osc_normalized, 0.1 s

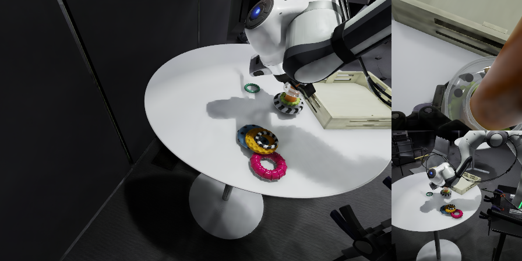R 627 -22 74, -3 -69 -72, -100 1 4, 84. Camera 282 521 439, 62 -30 -72, -42 -91 1

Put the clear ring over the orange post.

[-0.001, 0.000, -0.018, 0.000, 0.000, 0.000, 0.01]
